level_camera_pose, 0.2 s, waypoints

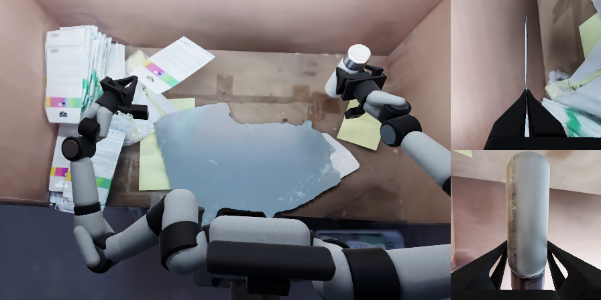R 337 695 413, -14 41 90, -99 0 -15, 65. L -288 712 399, 44 31 84, -14 95 -27, 1. Base. Camera 903, -2 97 25, 100 3 0
R584674353486541590401500485065 L428678350544531584486595473001 B500500500

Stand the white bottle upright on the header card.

R584671353486539591401500484055 L428678350544531584486595473000
